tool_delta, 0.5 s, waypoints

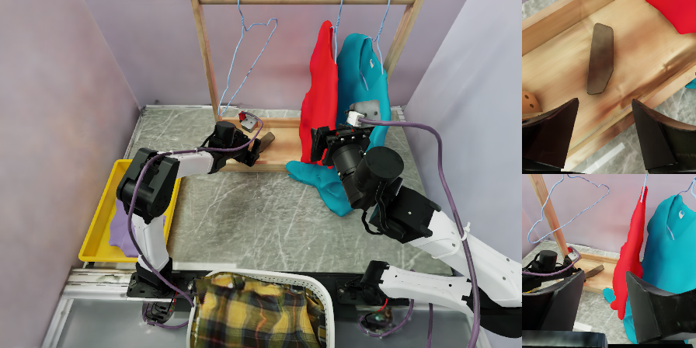R 137 459 426, -19 -7 98, 98 0 20, 61. L -61 808 650, 51 52 69, 80 0 -60, 74. Camera 884, -2 83 56, 100 2 0

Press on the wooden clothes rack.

R500500500500500500501 L510494478500510500500
